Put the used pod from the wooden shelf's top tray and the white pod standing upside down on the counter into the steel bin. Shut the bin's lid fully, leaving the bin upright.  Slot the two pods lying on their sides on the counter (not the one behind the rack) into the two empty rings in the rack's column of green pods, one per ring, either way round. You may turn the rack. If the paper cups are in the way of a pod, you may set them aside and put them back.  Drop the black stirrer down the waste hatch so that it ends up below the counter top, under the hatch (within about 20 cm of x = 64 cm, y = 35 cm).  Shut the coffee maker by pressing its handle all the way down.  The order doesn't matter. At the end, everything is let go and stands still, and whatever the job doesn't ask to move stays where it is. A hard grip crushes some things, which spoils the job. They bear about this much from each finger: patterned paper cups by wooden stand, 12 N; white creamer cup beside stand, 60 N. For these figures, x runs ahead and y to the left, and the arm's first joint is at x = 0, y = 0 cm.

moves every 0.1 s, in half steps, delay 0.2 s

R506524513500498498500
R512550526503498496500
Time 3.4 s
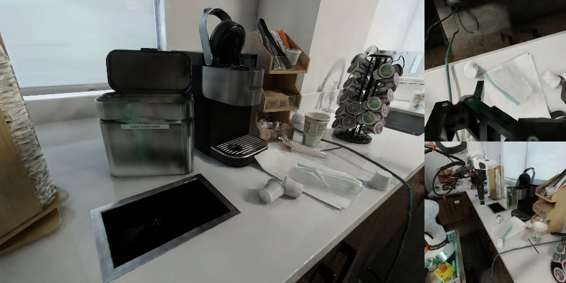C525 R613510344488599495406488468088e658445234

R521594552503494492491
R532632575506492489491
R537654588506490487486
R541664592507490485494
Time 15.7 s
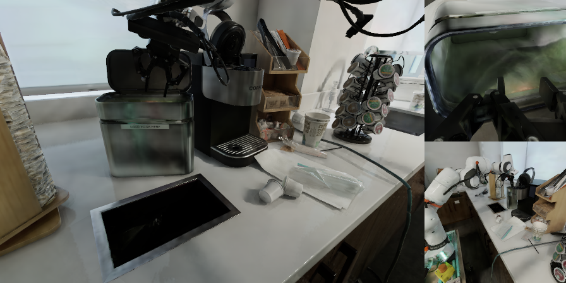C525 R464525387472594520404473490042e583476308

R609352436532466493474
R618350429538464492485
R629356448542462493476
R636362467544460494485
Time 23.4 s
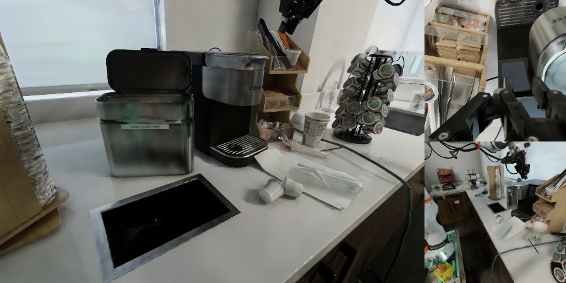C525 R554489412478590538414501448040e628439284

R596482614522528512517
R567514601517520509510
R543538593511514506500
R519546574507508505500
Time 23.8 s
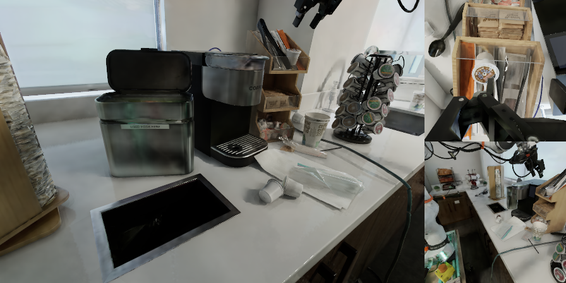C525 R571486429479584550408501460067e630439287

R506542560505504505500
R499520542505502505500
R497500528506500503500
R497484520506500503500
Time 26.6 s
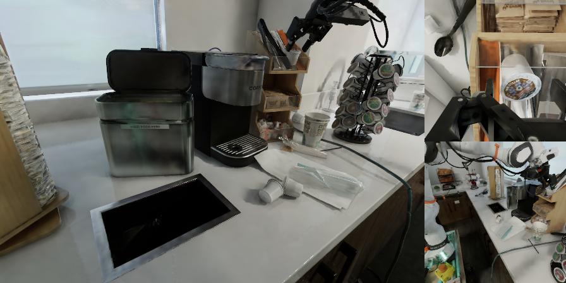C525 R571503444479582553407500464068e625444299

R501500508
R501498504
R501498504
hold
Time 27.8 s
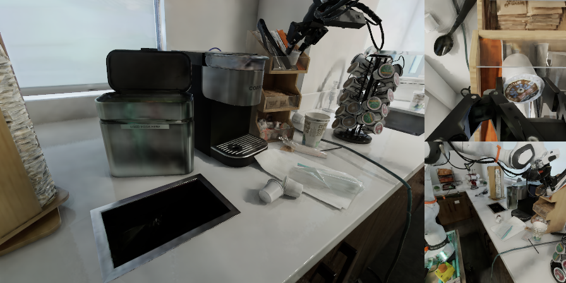C525 R571504446479582553407500464048e625445301

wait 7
R503480496
R503460492
R507430485
R511406473
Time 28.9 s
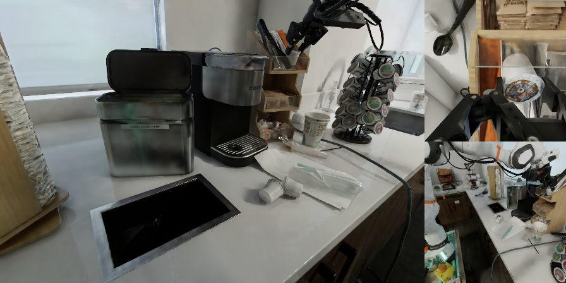C525 R571504446479582554407500463048e625445301

R484404440494502499490
R457408411490504500490
R417434386486506502490
R390458373484508501490
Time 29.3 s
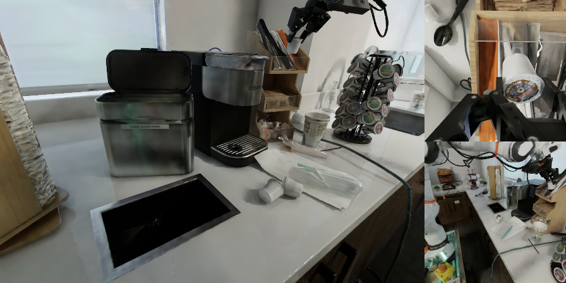C525 R568491444477581554407499463048e625444298

R377478371482510501490
R376490375482512501490
R379496379482516501490
R382496384481516503490
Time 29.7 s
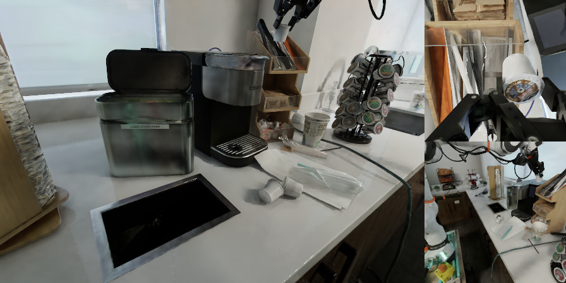C525 R547487426476584548407494464048e623442293

R382498386479518502490
R381500390479518502490
R379502393479518502490
R374506399480518500490
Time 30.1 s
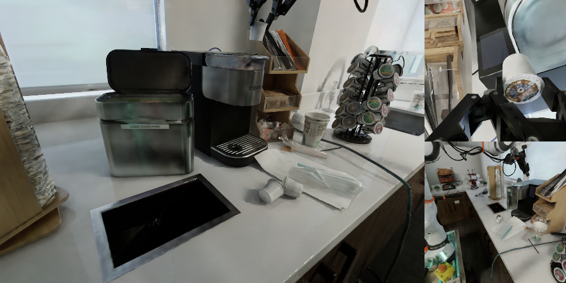C525 R529487411475587542406488469048e620442291

R373512404480518500490
R372516410480518500490
R370530428479518502490
R372544443479518502490
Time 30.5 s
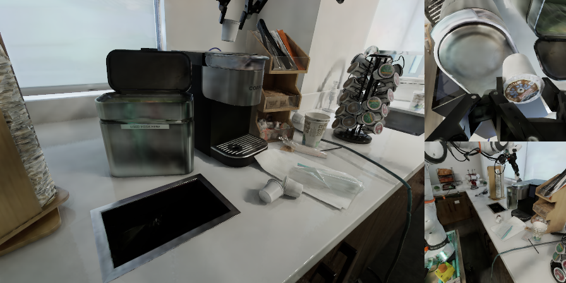C525 R505489392474591533404481477048e612446292

R378566466481518503490
R383582483479518502490
R392592499479516502490
R397596506479516502490
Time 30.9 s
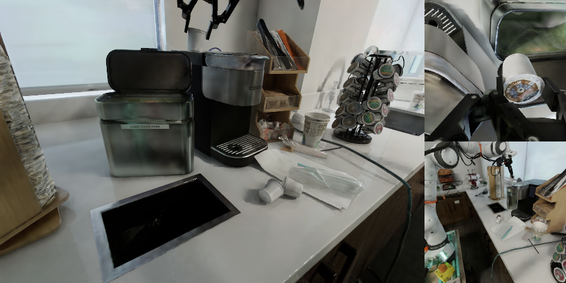C525 R489497384473592527404477484048e602452297

R414588513484512501490
R429580514487510502490
R445570513492508501490
R458562509494506499490
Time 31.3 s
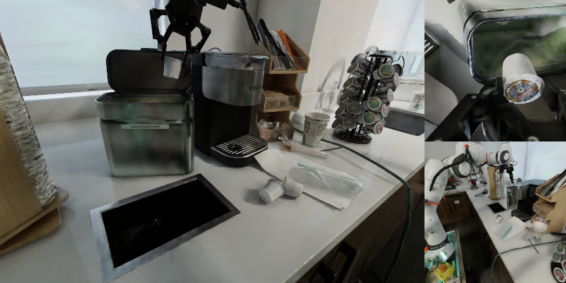C525 R475513386473594521404474491048e591464304

R465558502
R466558496
R467562492
R467564490
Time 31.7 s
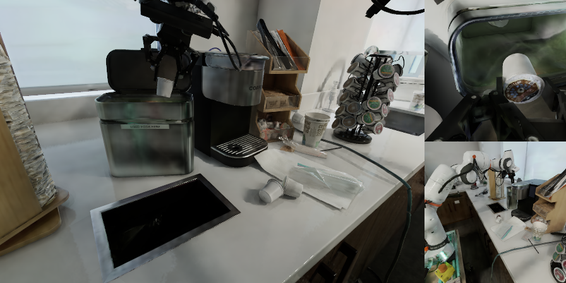C525 R469526389473595518404474494048e585474308

R468566488
R470566489
R471566489
R471566491
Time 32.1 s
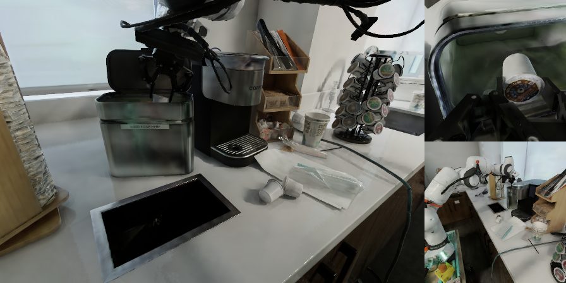C525 R465537389473595517404474494048e582480310

R473568491
R473566493
R474556495504504499490
R476546496504504499490
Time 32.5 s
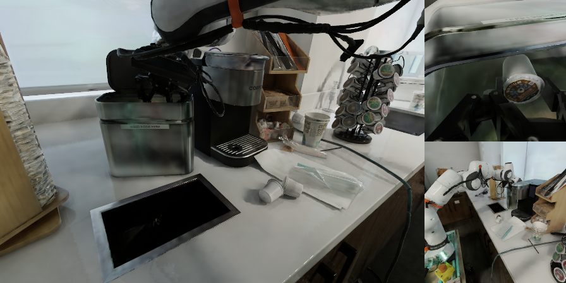C525 R462551388473595516404473494048e579485311

R482524497506504499514
R487504496506504499514
R490492496507502497514
R493484495505502497508
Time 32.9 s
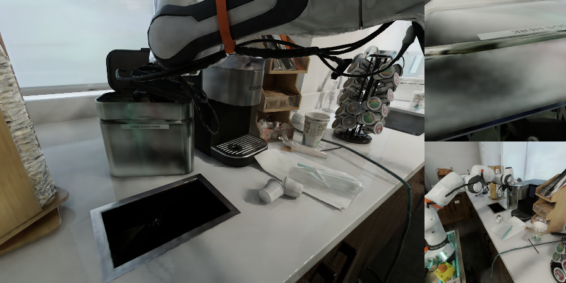C525 R460558388472595516404473494051e578489311

R495486495505502497500
R497490493505502497500
R499494492
R501496494
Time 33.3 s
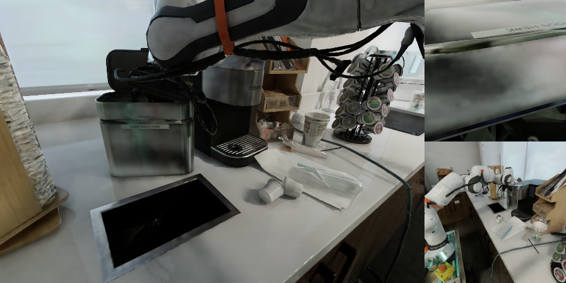C525 R458557388472594518404472494063e577490311

R505496497
R508496501
R508498501
R508498499
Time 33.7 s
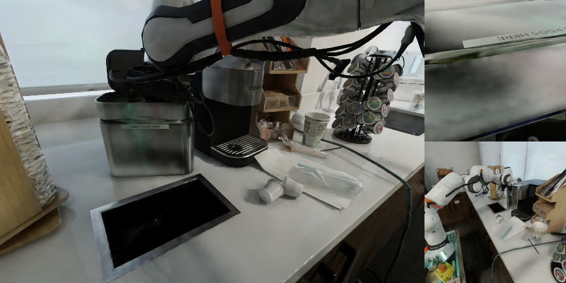C525 R458557387472594519404473494063e576490310

R506498499
R505496497
R504496499
R502498498
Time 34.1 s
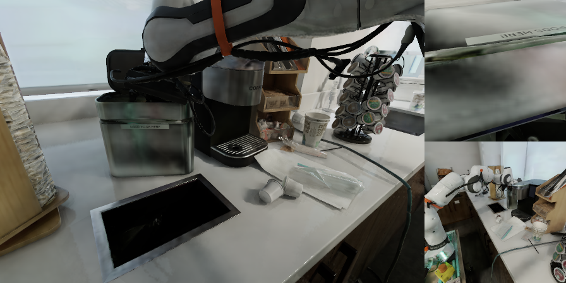C525 R458557388473594519404474494063e576490310

hold
hold
hold
hold
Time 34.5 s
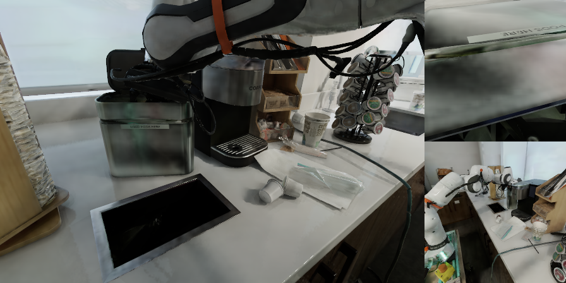C525 R458556388473594519404474495063e577489310

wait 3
R509476497
R516450499
R527414499
R535388498
R541374495
R544372494
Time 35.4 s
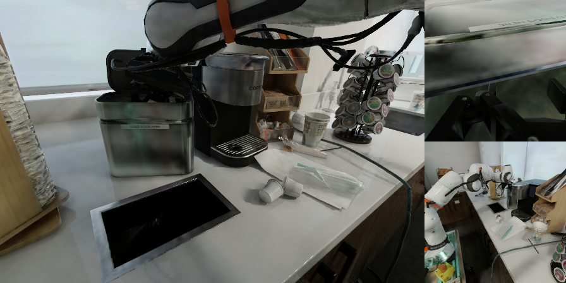C525 R460550388473594520404473495063e578486310

R541372487498500500500
R536376480498504502500
R514382442502522513517
R494388406504540521517
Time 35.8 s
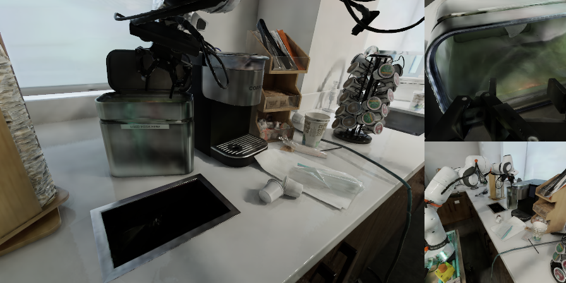C525 R466527388473594521404474497063e583475306

R485406400509558530523
R487420414514568533513
R499446469516574535509
R509468518515576539500
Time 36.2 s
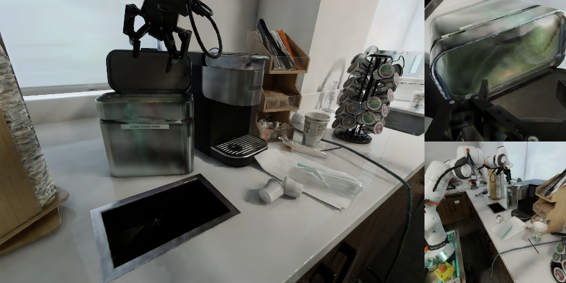C525 R463512378469591529408464514082e587465300

R512482557515578541500
R509488577515578543500
R499488585515574543500
R488486591517572544500
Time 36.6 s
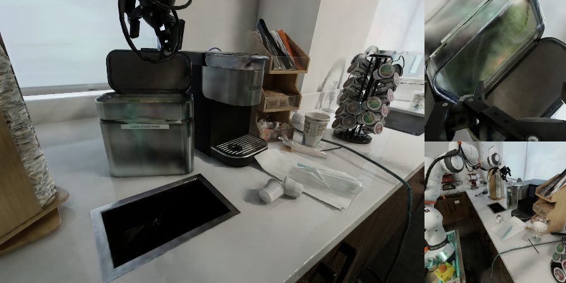C525 R464506378469582548427447543088e589458291

R476498603514552533500
R461508617512532524500
R453510607509516516500
R451508595508506512500
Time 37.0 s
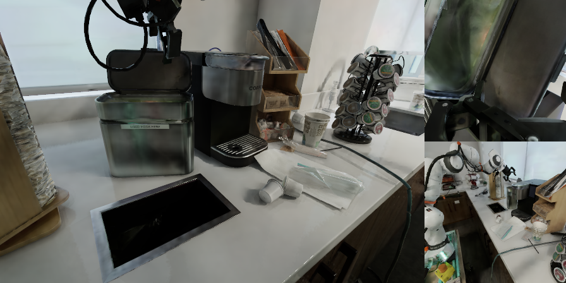C525 R467506391476575562455435561088e587460291

R455502561506502509500
R458496531505498507500
R461492511503496505500
R465490502501496504500
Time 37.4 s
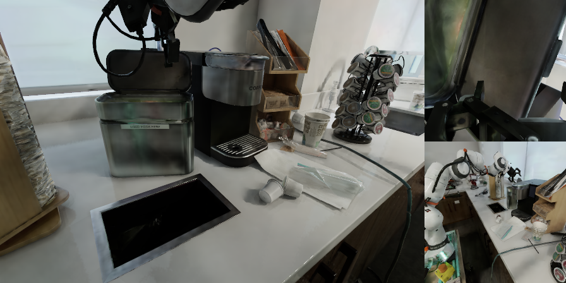C525 R465508404477572566461431562088e581469297

R469490501
R474494499
R477494502
R483490503
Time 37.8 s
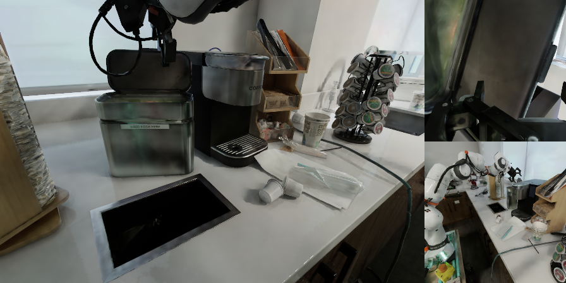C525 R463508404476572565462431562088e580471298

R491488505
R498488502
R500492500
R502496498
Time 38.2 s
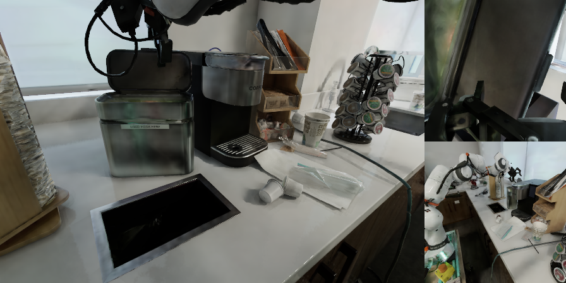C525 R461508404475571566461431561088e579474299

hold
R503502496
R503502496
R503502496
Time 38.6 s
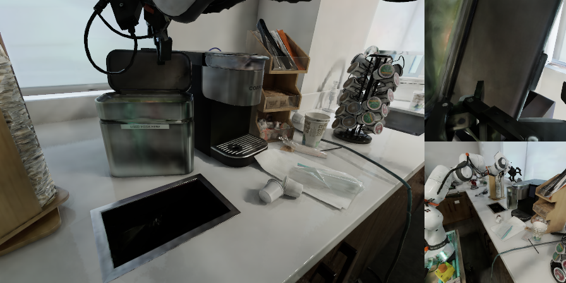C525 R461507404475571566461430561088e578474299

R503502496
R502502498
R502502498
R504502499
R502502498
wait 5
R501516504
R500534510
R500552512
R498562514
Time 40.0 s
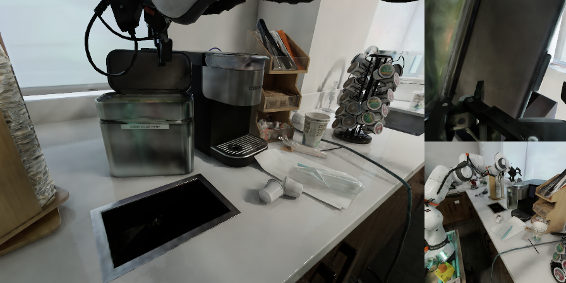C525 R461509405476572565461431561088e578474299

R500550490
R502536464
R506522434
R510520408
